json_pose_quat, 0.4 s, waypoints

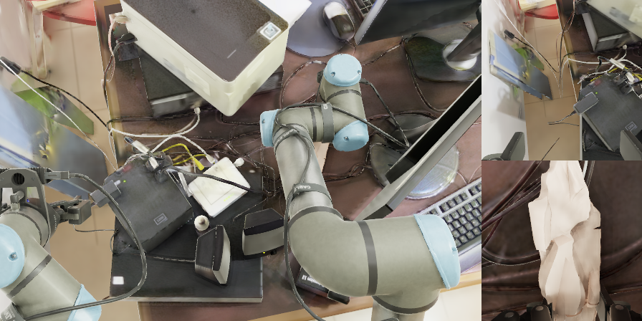R 641 -287 35, -6 1 -100, -23 -97 0, 41. L 370 261 444, 50 3 -87, 1 -100 -3, 87. Camera 82 -57 1462, 33 -1 -94, -4 -100 0
{"right": {"position": [0.641, -0.287, 0.035], "rotation": [0.001, -0.993, 0.117, 0.028], "gripper": 0.041}, "left": {"position": [0.370, 0.261, 0.444], "rotation": [0.014, -0.966, 0.000, -0.257], "gripper": 0.087}}

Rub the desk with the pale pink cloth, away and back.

{"right": {"position": [0.607, -0.295, 0.052], "rotation": [-0.002, -0.991, -0.011, 0.133], "gripper": 0.000}}
